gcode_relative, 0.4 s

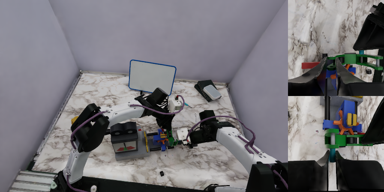R 230 -162 96, -2 78 -63, 93 25 27, 11. L 306 -118 106, -3 -79 -61, -91 -23 35, 17. Camera -77 5 810, 63 4 -78, 9 -100 3

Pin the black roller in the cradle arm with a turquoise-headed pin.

T1 G91 G1 X2.7 Y1.0 Z5.9 A0.2 B-1.3 C0.0 S0.0
T2 G91 G1 X-1.2 Y0.7 Z16.2 A2.1 B-7.4 C-0.4 S0.1
